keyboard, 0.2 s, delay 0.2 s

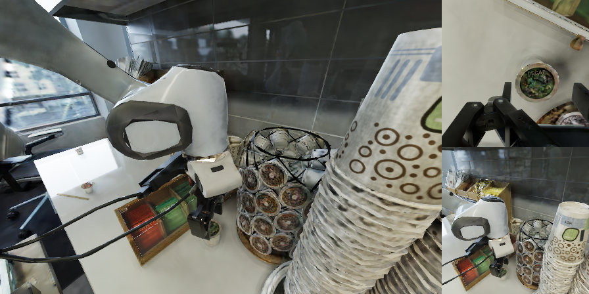R -29 351 261, 1 100 0, 38 0 92, 69. Camera 414, -1 47 88, 100 2 0

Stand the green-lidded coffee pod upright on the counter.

> f7 s1 x1
